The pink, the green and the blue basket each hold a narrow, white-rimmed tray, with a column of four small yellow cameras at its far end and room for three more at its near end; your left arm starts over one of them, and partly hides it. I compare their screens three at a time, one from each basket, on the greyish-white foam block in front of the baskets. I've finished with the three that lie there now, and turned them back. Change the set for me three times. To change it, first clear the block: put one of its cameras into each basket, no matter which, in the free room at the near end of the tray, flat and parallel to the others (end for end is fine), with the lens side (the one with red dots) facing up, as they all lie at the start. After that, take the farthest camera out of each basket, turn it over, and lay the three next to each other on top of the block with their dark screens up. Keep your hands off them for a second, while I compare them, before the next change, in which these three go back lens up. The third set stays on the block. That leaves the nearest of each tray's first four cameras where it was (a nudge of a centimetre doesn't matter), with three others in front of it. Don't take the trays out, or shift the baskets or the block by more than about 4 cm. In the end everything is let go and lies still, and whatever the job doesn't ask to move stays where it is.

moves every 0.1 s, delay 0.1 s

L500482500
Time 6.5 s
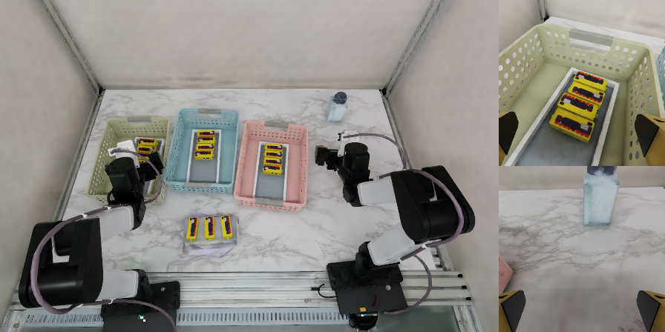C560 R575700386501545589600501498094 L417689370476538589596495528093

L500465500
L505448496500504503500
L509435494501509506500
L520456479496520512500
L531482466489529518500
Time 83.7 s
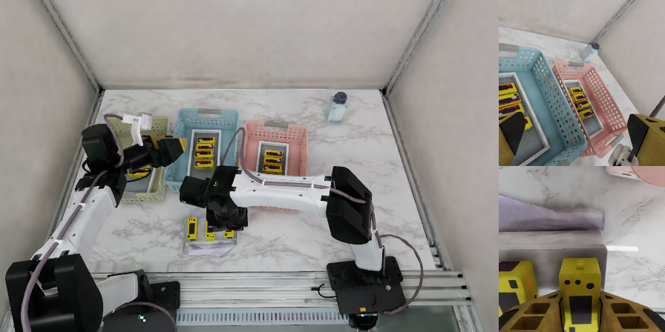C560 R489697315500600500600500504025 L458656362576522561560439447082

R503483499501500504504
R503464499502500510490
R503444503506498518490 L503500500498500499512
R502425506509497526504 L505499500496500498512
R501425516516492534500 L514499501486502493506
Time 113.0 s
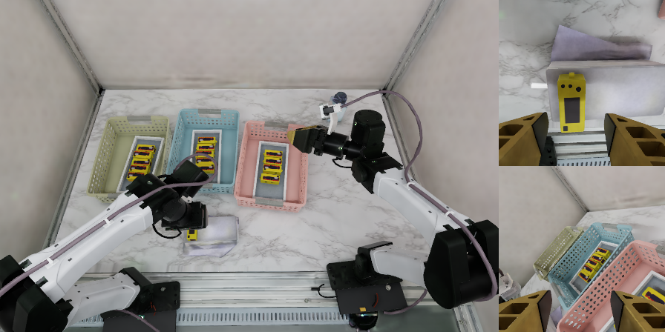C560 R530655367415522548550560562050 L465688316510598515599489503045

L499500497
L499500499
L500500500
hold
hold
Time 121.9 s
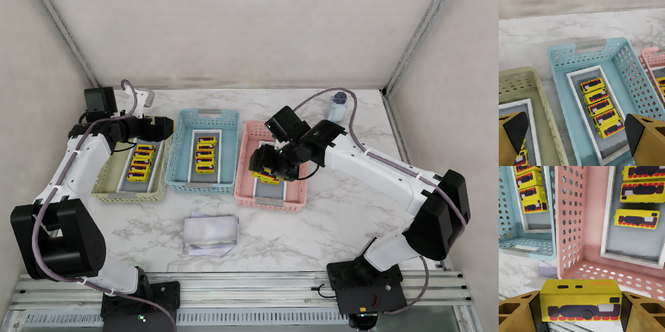C560 R513677348461590519591541495060 L437667386539565566592480466077

R518565518499507469490 L432553522475479528500
R514561513495505475490 L451563509475486520500
R511552509494504480490 L465571501475490513500
R508530507498503487490 L480580493475495506500
R505514508501503491490 L489584490476498501500
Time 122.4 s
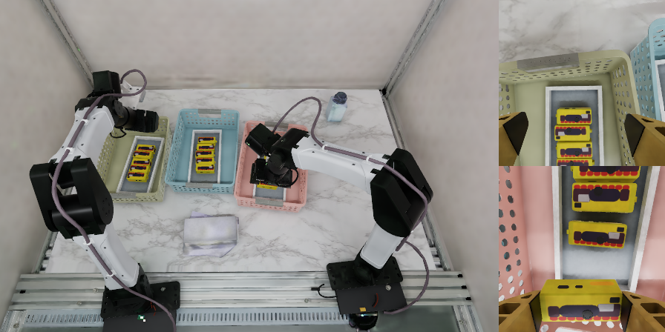C560 R517699351489598515599512492060 L418683396503585552599503489077

R503505509503503494490 L494567491481500499500
R503504509503503494490 L496548492486500499500
R503504508503503494490 L497527494491500499500
R503504508503503494490 L497517496494500499500
R503504506502503495490 L497516496494500499500
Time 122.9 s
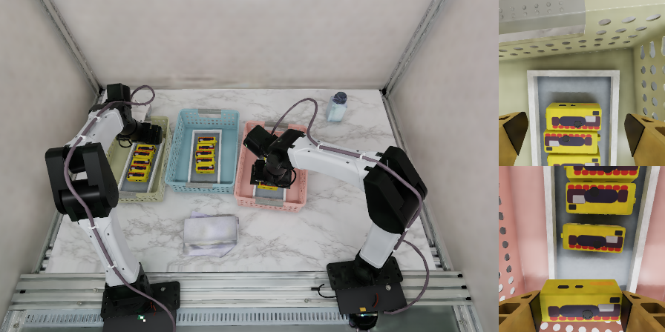C560 R518700352492598516599509492060 L417700395502592539599503490077

R503503503501502496490 L498518494493501498500
R503501501 L498519493493501498500
L499520493493501498500
L499519492493500498500
L500513494495500499500
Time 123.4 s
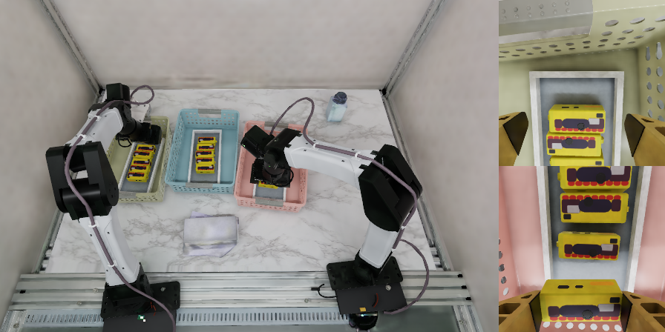C560 R518701353497598518599505490060 L416702394502593537599502490077

L501504497
hold
L500498501
L501498501
hold
L501498501
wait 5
R500507499498499499490
R501514498497499498490
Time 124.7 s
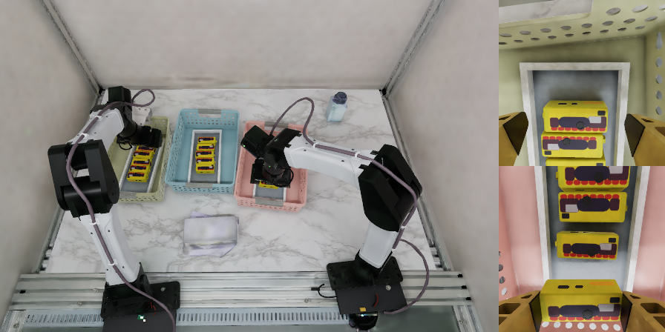C560 R519701353497598518599505489060 L416704393502594533599502489077

R502522497495499496490
R503525497494499495490
R503522497494499495490
R501516498496499497490
R500507500
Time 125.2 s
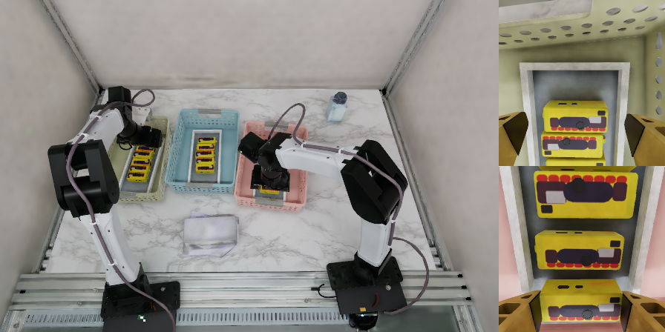C560 R520709352504599511599497489060 L416704393502594533599502489077

hold
hold
hold
R500500505500500502490
R500500509501501503490
R501500515502503504490
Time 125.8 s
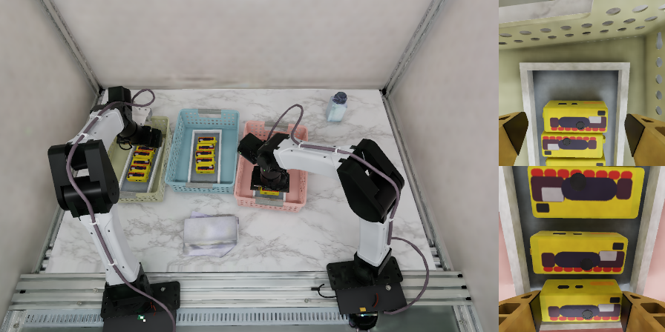C560 R520710352505599510599496490060 L416704393502594533599502489077

R500500520503504505490
R500500519504504505490 L500503500
R498500516503503505490 L499507499499500499500
R497500510502501504490 L499513497497499499500
R497500508502501503490 L499518496496499499500
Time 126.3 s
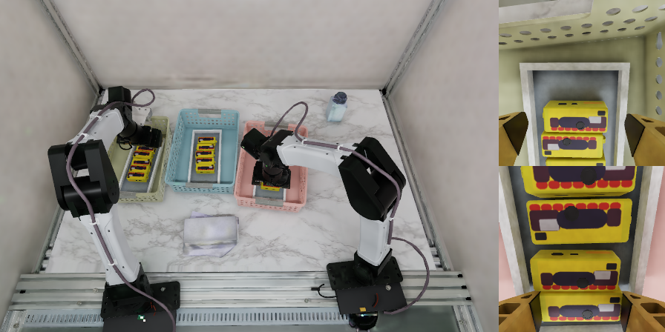C560 R521710356503599512599499487060 L416704393502594533599502489077

R498501507502501502490 L498522495495499499500
R498501506 L498526494494499499500
R498501506 L498525494494499499500
R498501506 L498523495494499499500
R499501506501501502514 L498519496495499499500
R500501504501501501514 L498516496496499499500
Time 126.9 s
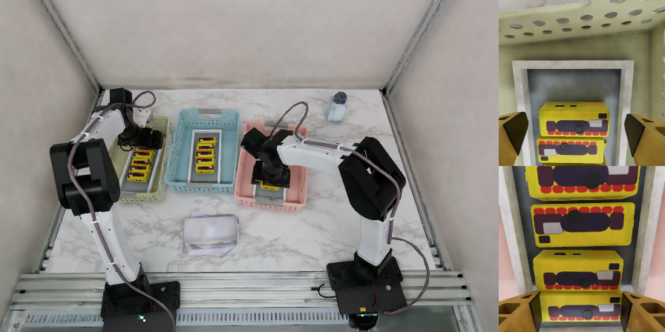C560 R520710356502599513599500486061 L416707393502595531599501489077

R500500502500501501510 L498515496496499499500
R500500500 L497514496496499499500
L498513496497499499500
L498508497
L499504498
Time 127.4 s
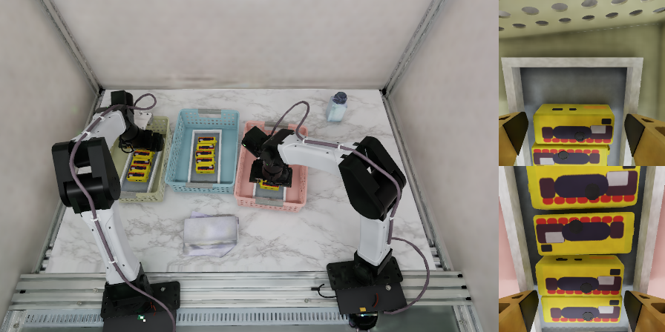C560 R520710358501599514599501486072 L416710392503596529599500490077

L500504498
R500482500504500504500 L500503498499500500474
R499463501508500508500 L500502499499500500474
R497434503514500514500 L501502499499500500487
R496409504520500520500 L501502499499500500492
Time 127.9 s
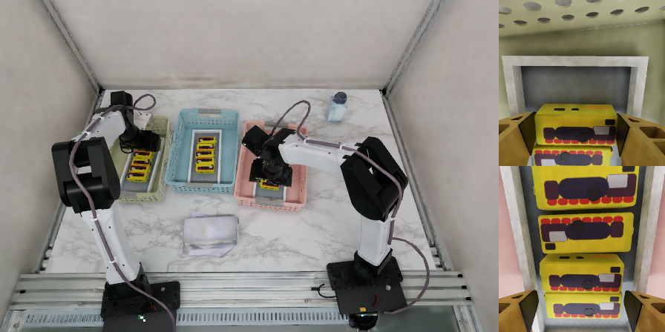C560 R520707358498599516599504486072 L415710392503596529600500490060

R498408501522497522500 L501484506503500501492
R500421497521495521500 L501468513507500501492
R499447491522488521500 L500439514514500502490
R496464489525483522500 L501414513520500503490
R491467487531476527500 L509405504519499500490
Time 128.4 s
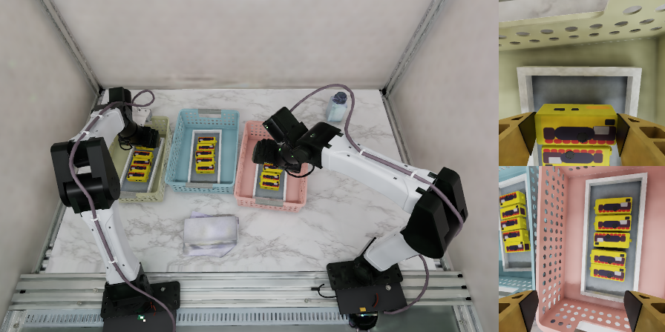C560 R519678358471587540594533496072 L415706394502595532600501490060

R484457490537472532500 L517399500518499496490
R479447492543469537500 L538417487507499486490
R475439492546467539500 L555438475497499476490
R474435489548465540500 L577455460486499466490
R475431485549464541500 L590460449480500460490
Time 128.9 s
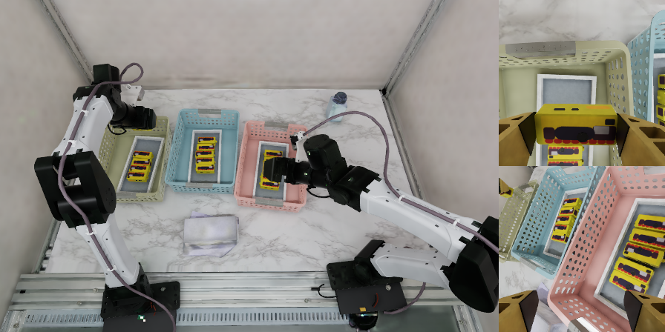C560 R519674352433555550574556537072 L422681394511590542599490494060

R475430483547467538500 L595457444478499456490
R475429480545469536500 L596455442477499455490
R469437483538476528500 L596453441477498454490
R467446487531482522500 L596447441478498453490
R477454487523489516500 L596446440477498452490
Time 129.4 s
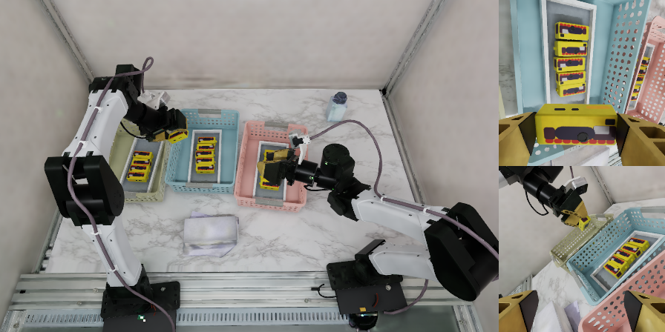C560 R510664351408510537536556575072 L454673378554582517583444506060

R486459488518493512500 L594447440476498452490
R495460490515496510500 L592448444477498452490
R497465492513497509500 L590446450479498452490
R497470492511497507500 L573446463485498458490
R497472492510497507500 L556446475491499464490
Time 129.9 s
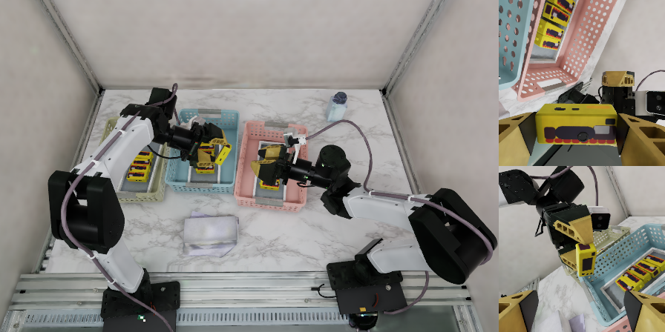C560 R506660350405501533529550582072 L488666356588548498545419537060

R498476493509497506500 L533451490499499475490
R500481494507498505500 L516459496503500483490
R501487496505499503500 L508465497506501489490
R501492498503500502500 L504471492506503492490
R500497499 L503477489506503494490
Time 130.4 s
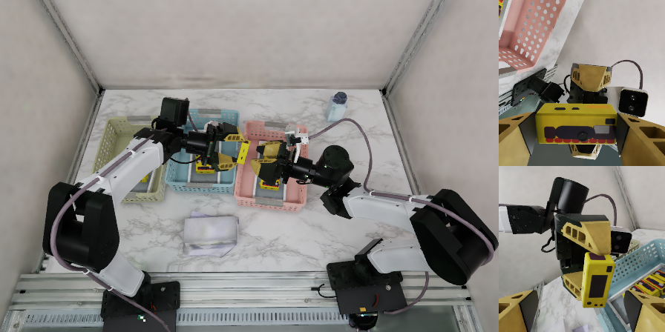C560 R505654349405493530524545586072 L499658355596528500525415547060

L502479488506503495490
R497502502 L501482490506503496490
R494502504 L501488493505502498490
R484501507 L501496496
R475503510 L501501499
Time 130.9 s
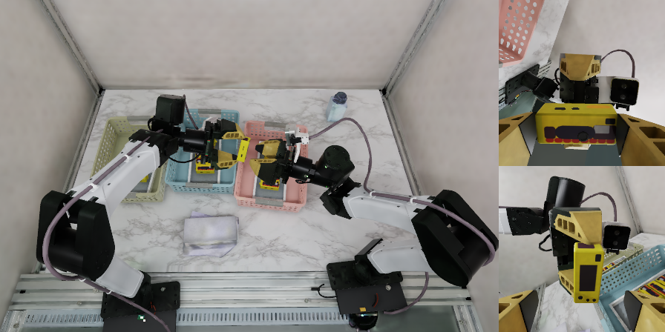C560 R504651348404491528521543588072 L499652352597523499521412542060

R479509512497502497500 L501503499
R490513513496504497500 L501503499
R499514512496505497500 L501502500
R500515511495505497500 L500502500
R500515511495505497500 L500502500
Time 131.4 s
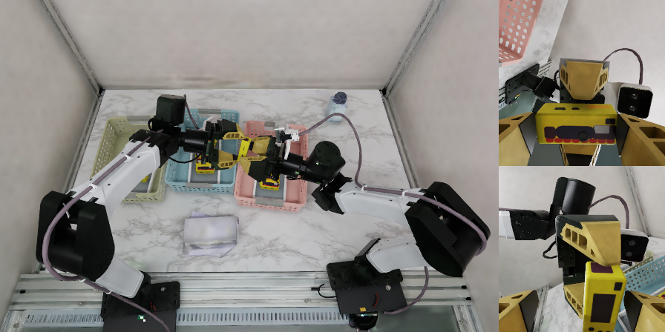C560 R498649348404489525519542589072 L500652352597523499521411541060

R500515511495504497500 L500502500
R499515509496503497500 L500502500
R500512506496502497500 L499502500
R501507504498502498500 L499502501
R501504502 L499502501
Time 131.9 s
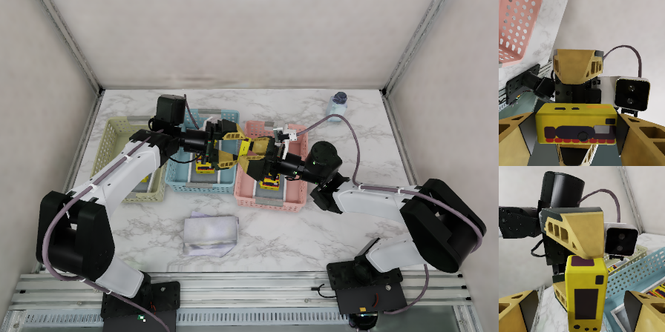C560 R498652350404492528522544587072 L500652352597523499521411540060

R501502501 L500502501
hold
hold
hold
hold
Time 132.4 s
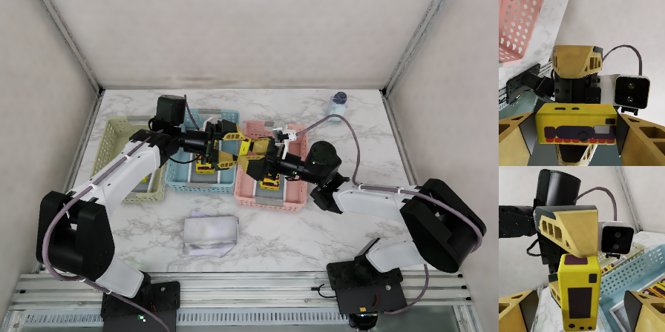C560 R498653350405493529523545586072 L500652352597523499521411541060

hold
hold
R500499499500499500460
R500499499500499500460
R500499499500499501464
R500499498500499501484
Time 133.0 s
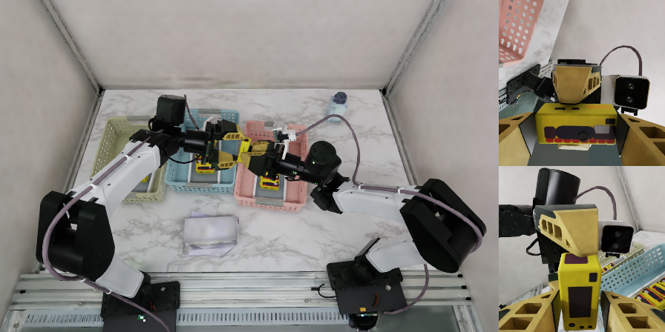C560 R498653350405494529524545586030 L500652352597523499522411541060

R500499498500499501492
R500499499500499501493
R500499499500499501493
R500499499500500501493
L500500500499500500523
L500500500499500500523
L500500500499500500516
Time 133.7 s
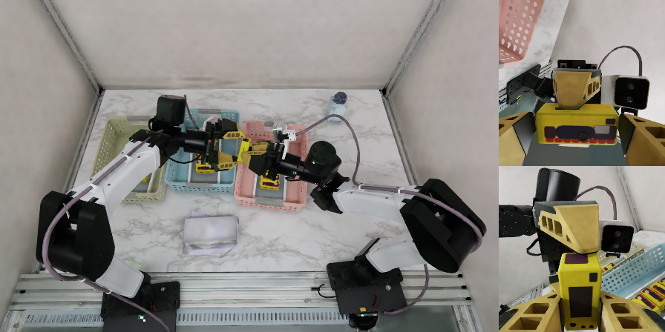C560 R498653350405493529523545586025 L500653352597523499522411541074

hold
hold
hold
R514503495 L486497500
R527505491 L472494501
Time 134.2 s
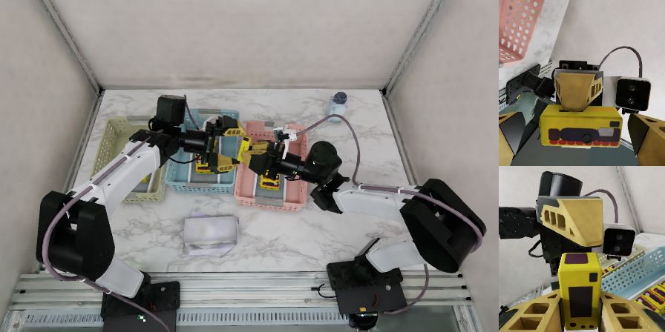C560 R498652350405492529523544587025 L500653352597523499522412542082

R526507487496501495490 L469496506504501504495
R517503483493502492490 L470496513509502508495
R500510476484505483504 L475510524514503519500
R489527472474509473500 L475525533517502530500
R483539471466515463490 L469538544521500541500
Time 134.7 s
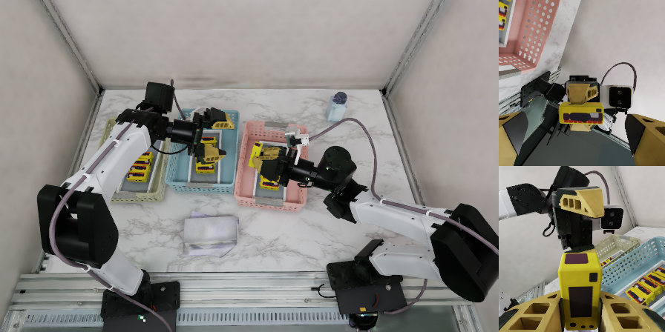C560 R504652344405500532528549583025 L491652359594534502531412535078

R487545475463520457490 L464544550524500548500
R494554475460524452504 L459547554525500552500
R501561475459526448500 L458548557526500555500
R505566473458527445500 L456548558526499556500
R510564470459527445490 L458546560527499557500
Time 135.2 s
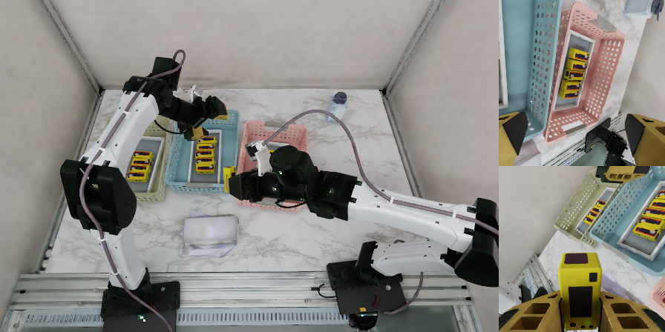C560 R489658330420552531560559554025 L480665380562575521575435512078

R516556467462525448490 L459541558525499553500
R520548465465523451504 L460535561525500548500
R526550469471519455500 L467537552518500538500
R528552473476515458500 L474541542512501529500
R531550478482510465490 L483549529503501520500
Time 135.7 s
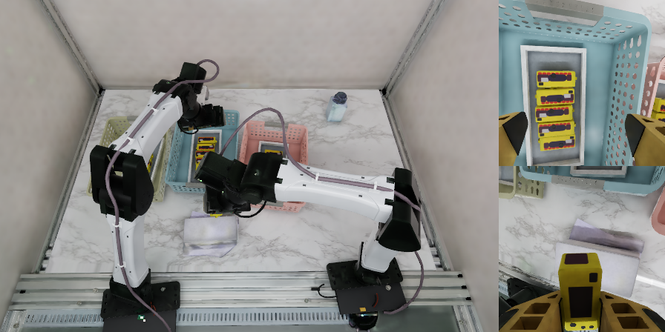C560 R481675321464592513593534514025 L470684395516591537598482501078

R529543482487506471490 L489558519497502515500
R526524485492503480504 L493550513496501510500
R521509487495501486500 L495537510497502507500
R518501489496500490490 L497515511501502505500
R516499490496500491490 L498502512504502504500
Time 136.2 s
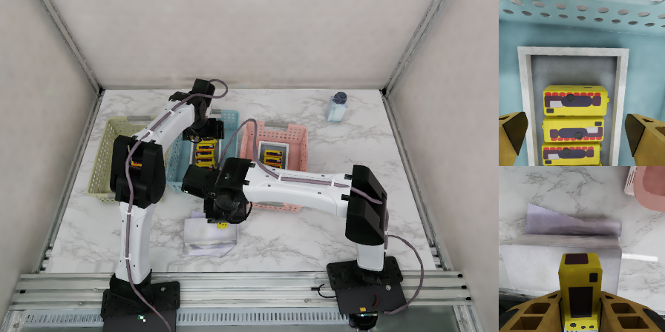C560 R484688318484599505599515505025 L467704398504595530600496501078

R517501490496500491504 L498499512505501503500
R517501490496500491500 L498499512504501503500
R517503491497500491490 L498499511504501503500
R515504492497500492490 L498499510504501503500
R513504495498500493504 L498500508503501503500
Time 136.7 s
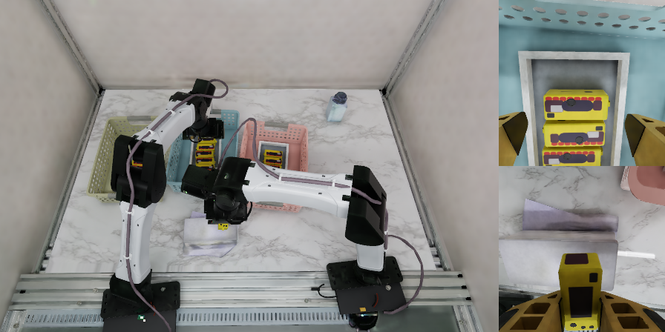C560 R486687317487599503599513504025 L467703399503595531600497501078

R510502497499500495500 L499502506502501502500
R506501499499500497490 L500502503
R503500500
R500500500500500500504
hold
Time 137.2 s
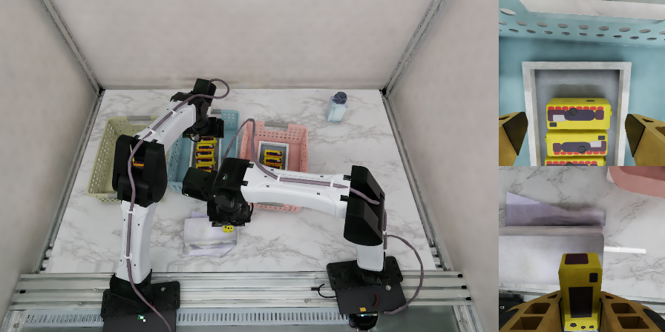C560 R489688316492600501600508504025 L466704401501594534600499500078

R499500501500500501490
hold
R500507500499500498504 L500504499498500500500
R500513499498500496500 L500508498
R501522498497500493490 L500513497496500501500
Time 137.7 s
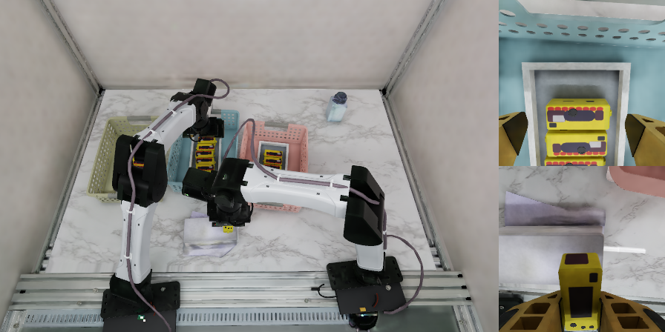C560 R489689315493600501600507504025 L467704401501594534600499500078

R502526496496500491490 L500517496495500501500
R503521496497500492504 L501518496495500501500
R502514497497501494500 L501517496495499501500
R502505497498501497490 L501509497497499501500
R502500498 L500504497
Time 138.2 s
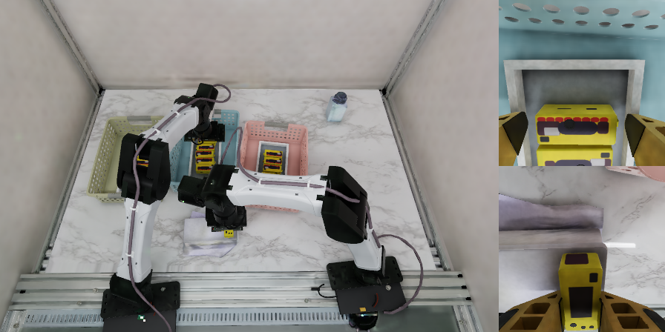C560 R489697315502600497600498504025 L467710401500595530600500499078

R503499498499500499504 L500503496
R503499498 L500503496
R503499499500500499490 L500503496
R503499499 L500503496
R503499499500500499504 L500503496497499500474
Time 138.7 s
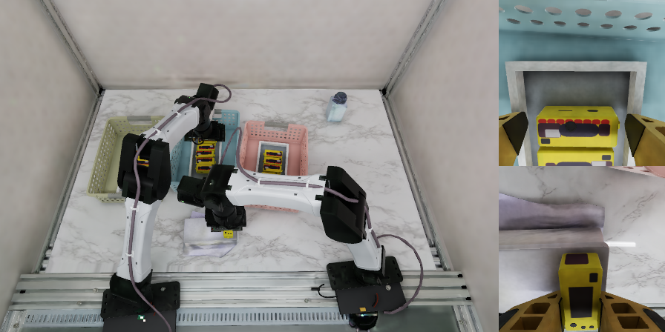C560 R489698315503600497600498504025 L467710401499595530600501499078

R502499499 L500503496497499500474
R501499499500500499490 L499502496498499500487
L499502496498499500492
R500499500500500500504 L499502496498499500492
L499501496498500500492
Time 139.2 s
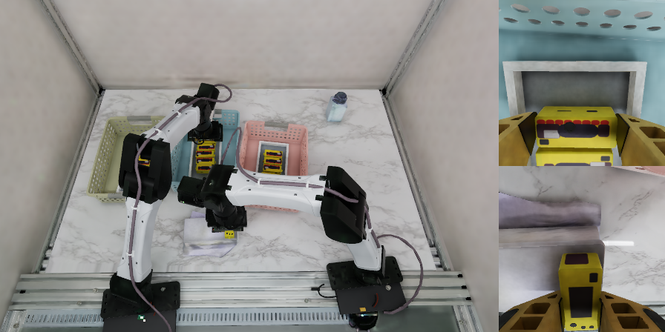C560 R489697314504600496600496504025 L467710401499595530600501500060

R499500500500500500514 L499501497
R499500500500500500511 L499501498
R500500501500500500507 L500501498
L500501498
L500501498
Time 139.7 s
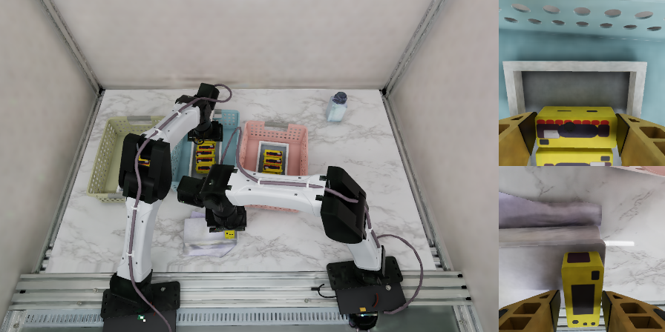C560 R489697314503600496600497504036 L467710401499596530600501500060

L500501498
L500482505503500498490
L500463513507500497490
R500482500502500505500 L501435515514500495490
R500464500503500511500 L502411518520500493490
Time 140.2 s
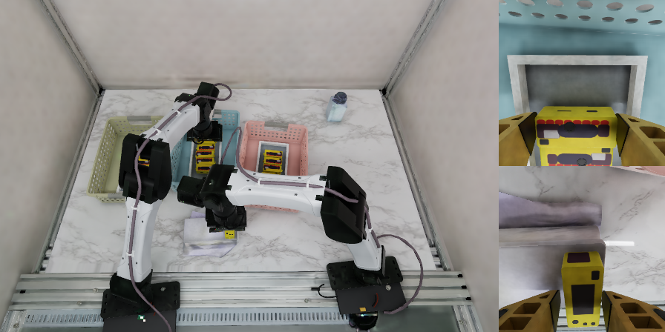C560 R489697314503600496600497504036 L467708400499596528600501500060

R502444503507499519500 L506405506518500488490
R503426506511498526500 L511398499517499483490
R509432514517494531535 L522408482508499472490
R510448523523490533535 L529424466498499463490
R513464535531486536518 L535437450488499455490
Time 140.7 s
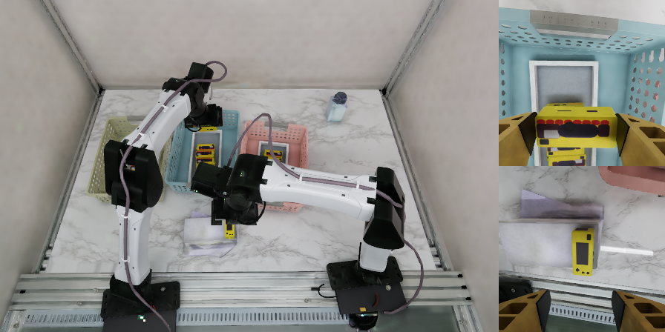C560 R493679314482598504598518507061 L471685398513592536599486500060

R509467546537484541500 L539444439482499449490
R505460553543483546500 L543447431477500446490
R499449555546482550500 L547445428477501443490
R496440554549480553500 L549440430478501442490
R496435551549478553500 L549436433479500440490
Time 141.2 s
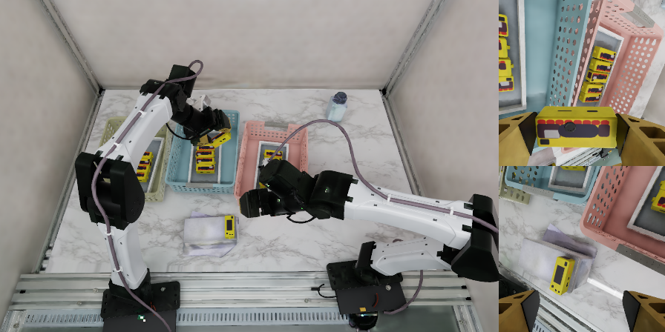C560 R507676326444578529582547533070 L484673374560579510577439518060

R497431544551477553500 L546432443483500442490
R498424537553475553500 L543431450487500445490
R493422529551476549500 L532438468495501457490
R492422525550477546500 L523444481502503468490
R485431518543481538500 L513451495509504478490
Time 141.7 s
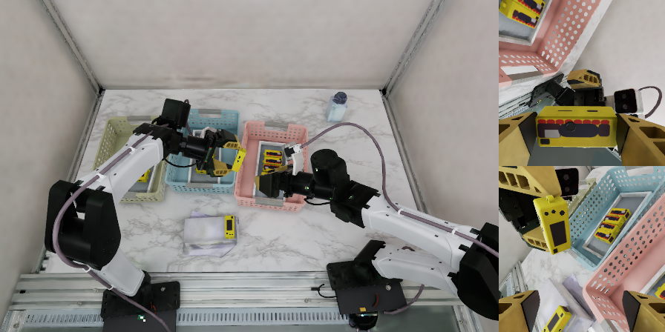C560 R510669344414533539551560562070 L497664352592538499534420549060

R481439511537484530500 L506461497511504485490
R486444502532488524500 L503468494511504490490
R494448495527492519500 L501473493510504492490
R501450493523495516500 L501475492510504493490
R503459494518497512500 L500475492511504493490
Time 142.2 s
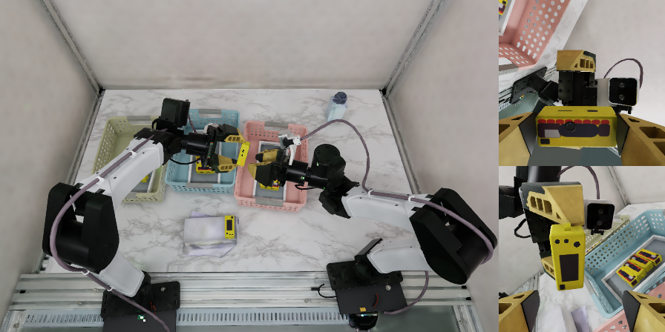C560 R504662349405506531529554579070 L499659354596529499525417550060

R504468495515499509500 L500478493510503494490
R505473496513499508500 L500484496508502495490
R501474498512500507500 L500493499505501497490
R497478499510500506500
R486481502508500505500 L500503502
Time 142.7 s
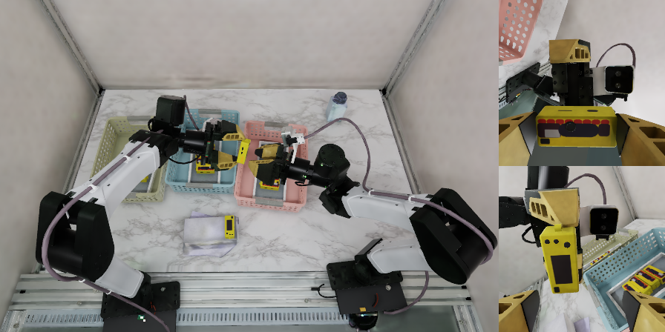C560 R504657349405499530525549583070 L499652351597522498521411541060

R477482506507500504500 L500502502
R478483506506500504500 L500502502
R487481506507502505500 L500503502
R496482505506504505500 L500503501
R497482505506503505500 L500503501
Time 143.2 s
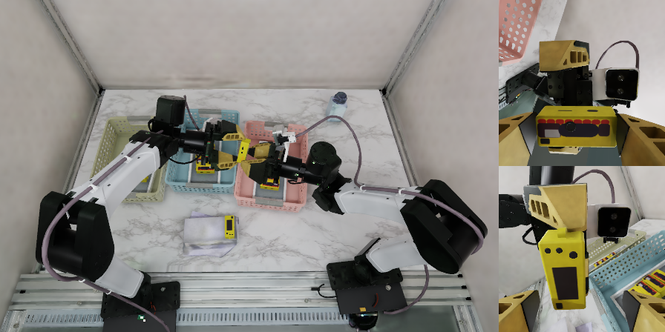C560 R499657349404498527523548585070 L499652351598522498521411541060

R497483504506503504500 L500503501
R496483504506503504500 L500502502
R497485503505502504500 L500502501
R498489503504502503500 L500502501
R500495502 L500502501
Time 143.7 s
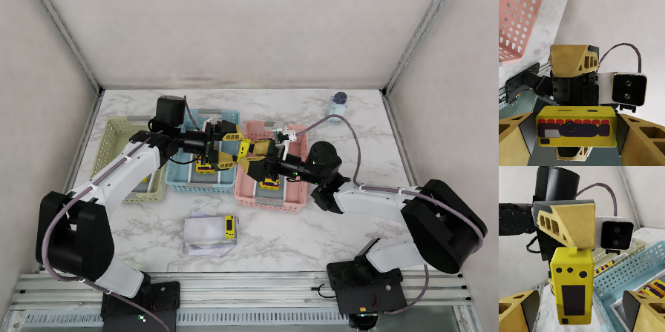C560 R498653350404494529523545586070 L499652351598522498521411541060

L500502501
L500502501
L500502501
L500502501
R499501500499499500460 L500502501
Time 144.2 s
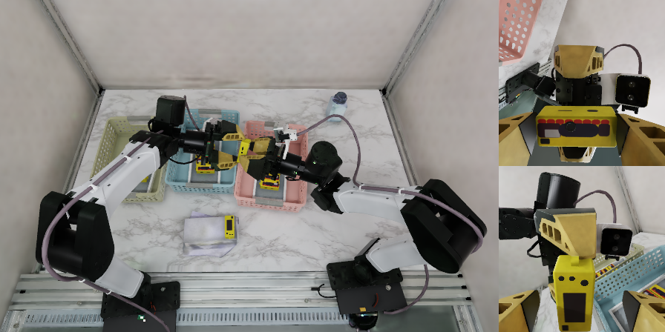C560 R498652350405493530524544587070 L499652351598522498521411541060

R499501500499499500460 L500502501
R500501500499499500467 L500502501
R500501500499500500486
R501501501499500500492
R501501501499500500493
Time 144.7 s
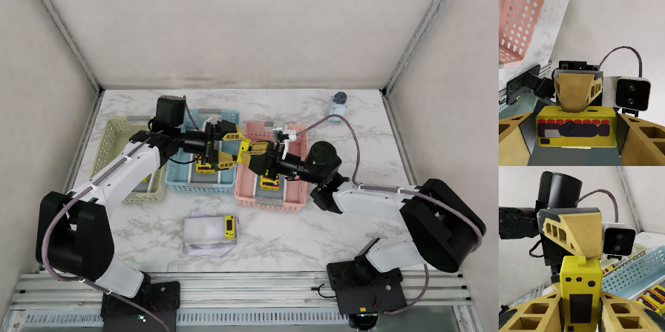C560 R498652350405492529523544587025 L499653352597523499521411541060

R501501501500500500493
L500500499499500500523
L500500499499501500523
L500500499499501500515
hold
hold
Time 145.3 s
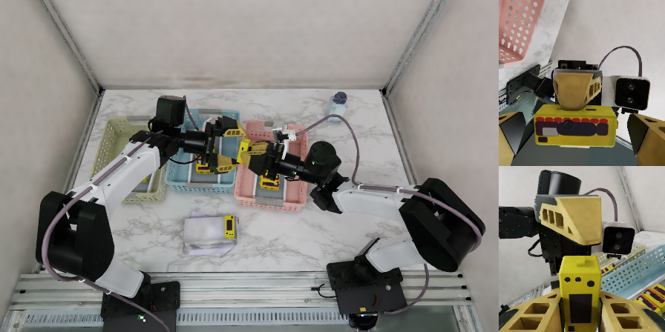C560 R498653350405493529523545586025 L499653352597523499521411541081

hold
R514501495500500500504 L486496500
R528503491500500500490 L472492501
R526506486496502495490 L467491502508499501500
R515507479492502492504 L467491504514497503500
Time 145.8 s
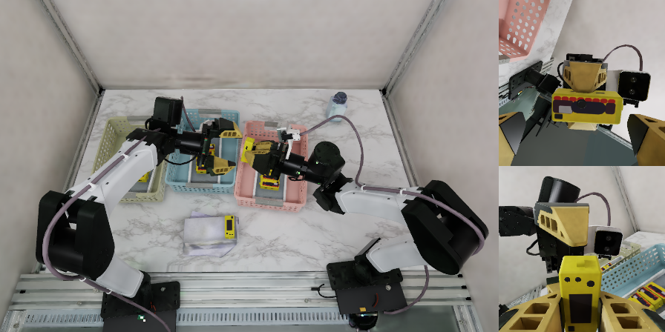C560 R502653351405493532525545586025 L495653352597524498522413543081

R494516472483505482500 L469496503525496508500
R481533469473509472500 L466496504536494511500
R474544470465515463500 L459494509548490516500
R477549474462521456500 L453496510555488519500
R483558475459525451500 L451500514559486521500
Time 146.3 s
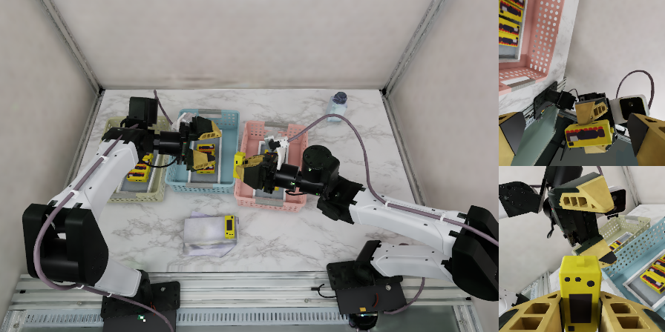C560 R493651337406516531535554576025 L482654354595530513527405518081

R489568475458528447500 L450502519561486523500
R495575473457528444500 L451501523562485523500
R502572468458528444500 L451495525563485524500
R507562466461526446500 L460489523554488520500
R512554463464524448500 L468483521546490517500
